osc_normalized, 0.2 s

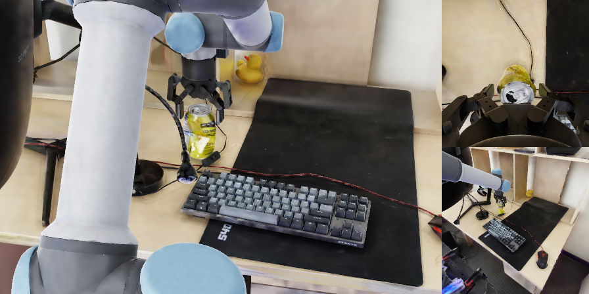R 700 135 96, 0 0 -100, -14 -99 0, 85. Camera -483 -107 712, 86 14 -50, 16 -99 0

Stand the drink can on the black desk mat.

[-0.001, 0.000, -0.006, 0.000, 0.001, 0.003, -0.60]
